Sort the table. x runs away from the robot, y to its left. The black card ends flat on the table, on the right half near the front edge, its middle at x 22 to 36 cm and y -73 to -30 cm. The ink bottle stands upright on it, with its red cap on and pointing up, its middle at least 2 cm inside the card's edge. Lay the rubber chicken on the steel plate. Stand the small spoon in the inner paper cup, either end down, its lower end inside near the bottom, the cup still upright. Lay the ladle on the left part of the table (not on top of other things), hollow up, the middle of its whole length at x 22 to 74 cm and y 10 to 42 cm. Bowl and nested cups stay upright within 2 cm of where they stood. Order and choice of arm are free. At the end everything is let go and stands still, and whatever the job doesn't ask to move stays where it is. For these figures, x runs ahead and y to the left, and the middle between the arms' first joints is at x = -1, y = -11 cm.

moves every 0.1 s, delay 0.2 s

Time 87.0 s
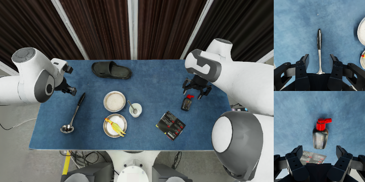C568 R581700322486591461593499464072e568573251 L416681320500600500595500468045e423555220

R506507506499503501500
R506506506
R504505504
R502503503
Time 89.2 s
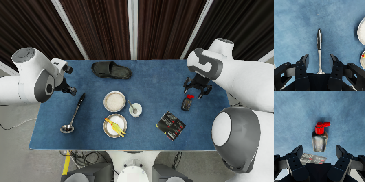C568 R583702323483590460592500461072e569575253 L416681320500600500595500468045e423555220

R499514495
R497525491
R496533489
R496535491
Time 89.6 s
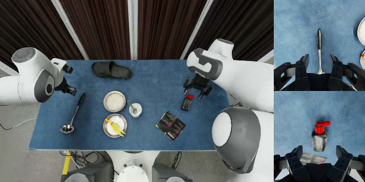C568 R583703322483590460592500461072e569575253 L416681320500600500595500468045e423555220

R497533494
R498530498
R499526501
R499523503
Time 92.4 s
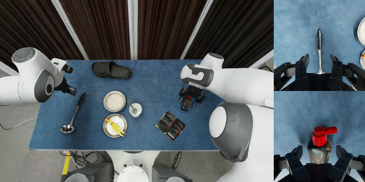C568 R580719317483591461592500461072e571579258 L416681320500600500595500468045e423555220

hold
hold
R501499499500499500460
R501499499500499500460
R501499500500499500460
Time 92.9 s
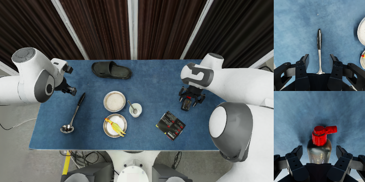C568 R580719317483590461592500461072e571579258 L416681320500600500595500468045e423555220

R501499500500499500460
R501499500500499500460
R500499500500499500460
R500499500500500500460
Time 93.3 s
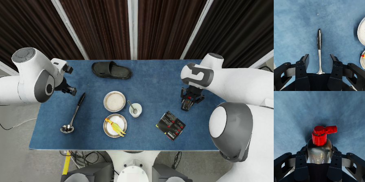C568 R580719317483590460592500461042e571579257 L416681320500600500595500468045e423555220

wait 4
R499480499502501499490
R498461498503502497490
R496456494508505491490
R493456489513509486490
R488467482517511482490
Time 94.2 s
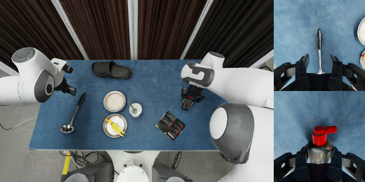C568 R581716318484591462592499461042e570577255 L416681320500600500595500468045e423555220

R485478476519512480490
R483487471519512480490
R484492469519512480490
R485494470520512481490
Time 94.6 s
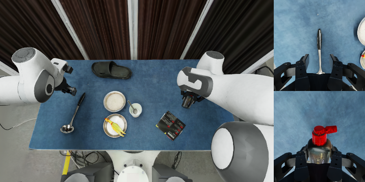C568 R578707317498597475587490452042e564567244 L416681320500600500595500468045e423555220

R485494472521513481490
R484493474521513483490
R482492475521513484490
R481491476521513485490
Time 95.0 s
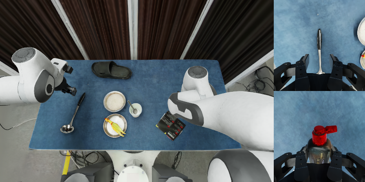C568 R574706310519598492578480441042e558561235 L416681320500600500595500468045e423555220

R481491477521513485490
R481491477520512485490
R481491477520512485490
R483491476519513484490
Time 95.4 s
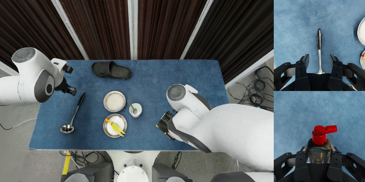C568 R570706304538592507567478429042e555558228 L416681320500600500595500468045e423555220

R482490477519513483490
R482490477519512482490
R481491477519511482490
R482492477519511482490
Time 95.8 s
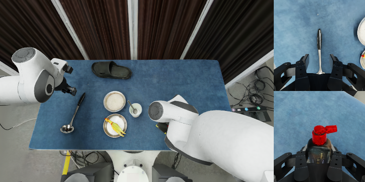C568 R566705298556581517553481417042e551557226 L416681320500600500595500468045e423555220

R483494476519511482490
R483497476518511482490
R483502475517512482490
R484510475515512484490
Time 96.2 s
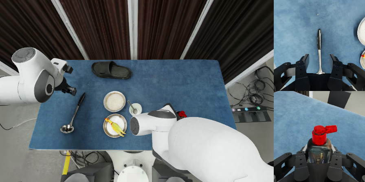C568 R561700292573564526541490409042e544558226 L416681320500600500595500468045e423555220

R484517477513512485490
R488524484508510490490
R493528489503508494490
R497528493500506498490
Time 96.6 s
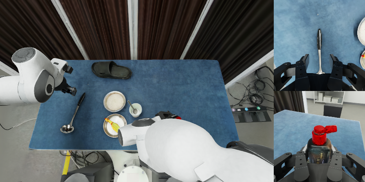C568 R557699287584546529533500406042e537561231 L416681320500600500595500468045e423555220

R500523494499505499490
R501519495499504499490
R501516495500504499490
R502515496500503499490
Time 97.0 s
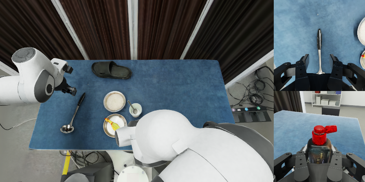C568 R555706286586543528530500405042e532566239 L416681320500600500595500468045e423555220

R502516496500503499490
R502514496
R502512497
R503509497
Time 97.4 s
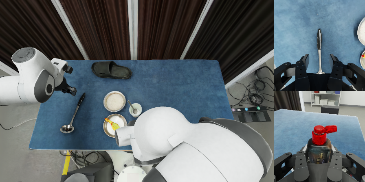C568 R555708285586543527529501404042e531568242 L416681320500600500595500468045e423555220

R503507498
R503506498
R503506498
R502506498
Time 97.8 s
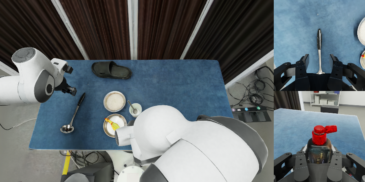C568 R555709285586543526529500404042e531569243 L416681320500600500595500468045e423555220

R501505498
R499503498
R498501499
hold
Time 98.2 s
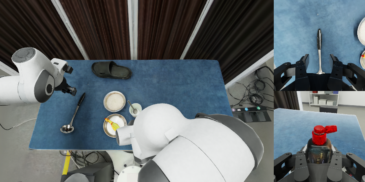C568 R556711285587542525527500404042e530570244 L416681320500600500595500468045e423555220

hold
hold
hold
R499501499500501501538
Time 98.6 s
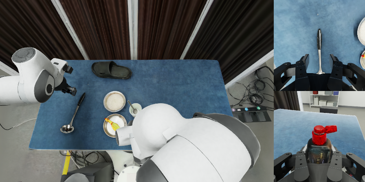C568 R556711285587542525528500404042e530570245 L416681320500600500595500468045e423555220

R499501499500501501538
R499501499499501501538
R500501498499501501532
R500501498499501501519
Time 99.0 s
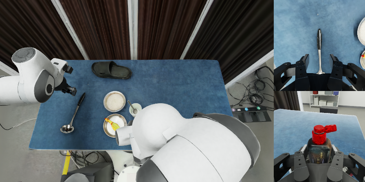C568 R556711285587542525528501404055e530570245 L416681320500600500595500468045e423555220

R500501497499500501506
R500500498
hold
R501499498
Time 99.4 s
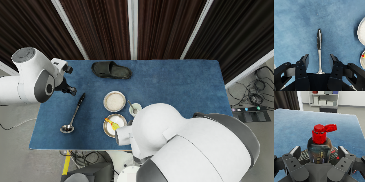C568 R555711285587542525527501404080e530570245 L416681320500600500595500468045e423555220

R502499498
R502499499
R502499499
R501499499
R488492496
R475485493
R462479490
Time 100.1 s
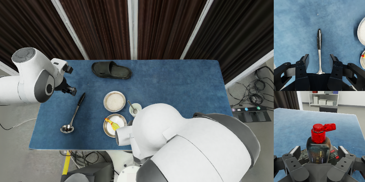C568 R556711284587543525527500404080e529570244 L416681320500600500595500468045e423555220

R464478495
R467467497500498503500
R473459498499499508500
R484453501497499515500
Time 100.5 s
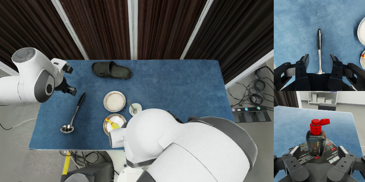C568 R547709281586545523526499404080e529568241 L416681320500600500595500468045e423555220

R493449502496499521500
R504448502495499525500
R512447500495499527500
R515448499495499527500
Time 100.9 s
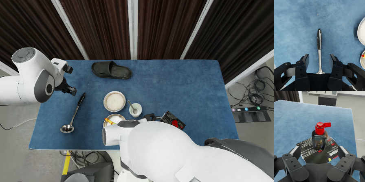C568 R540700281579558520526498403080e534561227 L416681320500600500595500468045e423555220

R515450498496499527500
R511464497498499519500
R508478496500498511500
R504491495501499505500
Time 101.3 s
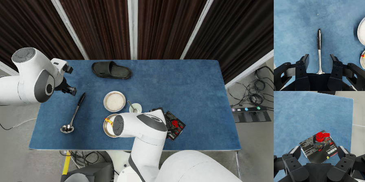C568 R542687282561578514526498403080e548553203 L416681320500600500595500468045e423555220

R502500494
R501503496
R501501498
hold
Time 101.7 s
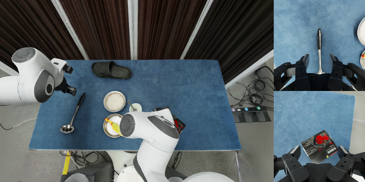C568 R543683281555582516527501404080e553554193 L416681320500600500595500468045e423555220

hold
hold
hold
hold
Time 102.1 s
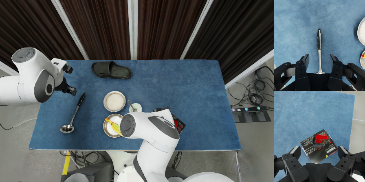C568 R543683281555582515527500404080e553554193 L416681320500600500595500468045e423555220

hold
hold
hold
hold
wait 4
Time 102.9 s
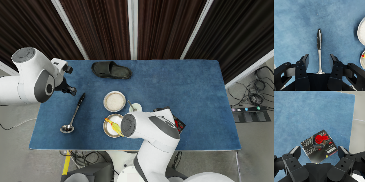C568 R544683281555582515527500404080e553554192 L416681320500600500595500468045e423555220

hold
hold
hold
hold
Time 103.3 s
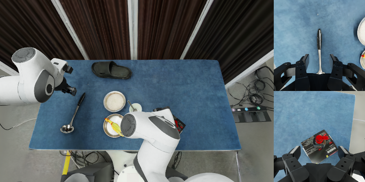C568 R543683281555582516527500404080e553554192 L416681320500600500595500468045e423555220

hold
hold
hold
hold
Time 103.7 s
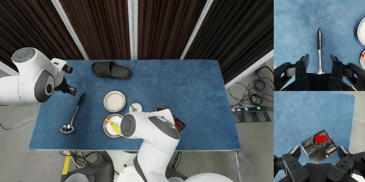C568 R543683281555582516527500404080e553554192 L416681320500600500595500468045e423555220

done
